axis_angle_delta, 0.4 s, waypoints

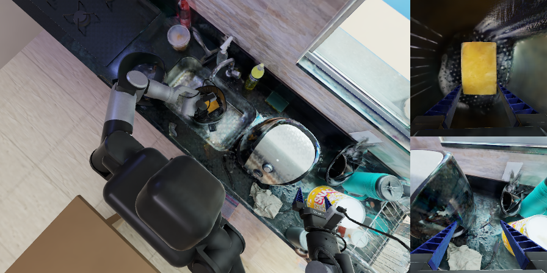R 344 -410 396, 76 33 -57, 38 -93 -3, 103. L 394 196 20, 29 -10 -95, -30 -95 1, 84. Camera 161 -4 1153, 10 7 -99, 66 -75 1

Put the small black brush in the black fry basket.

left position: 0.8 -0.3 4.7; rotation: -0.01 -0.54 -0.84 17.1; gripper: 8.3
